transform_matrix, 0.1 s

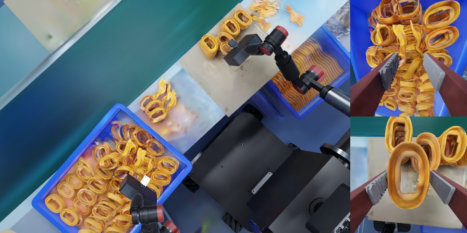R 537 -301 138, 34 2 -94, -3 -100 -4, 60. L 441 371 217, 20 -13 -97, -98 -10 -18, 36. Camera 486 121 1530, 2 -3 -100, -73 -68 0
right matrix: 0.939 -0.028 0.343 0.537 -0.039 -0.999 0.025 -0.301 0.342 -0.037 -0.939 0.138; gripper: 0.060
left matrix: 0.071 -0.978 0.196 0.441 -0.986 -0.098 -0.134 0.371 0.150 -0.184 -0.971 0.217; gripper: 0.036

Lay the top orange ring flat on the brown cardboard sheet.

right matrix: 0.940 -0.022 0.341 0.510 -0.030 -0.999 0.019 -0.263 0.340 -0.028 -0.940 0.116; gripper: 0.020
left matrix: 0.071 -0.978 0.196 0.440 -0.986 -0.098 -0.133 0.372 0.150 -0.184 -0.971 0.217
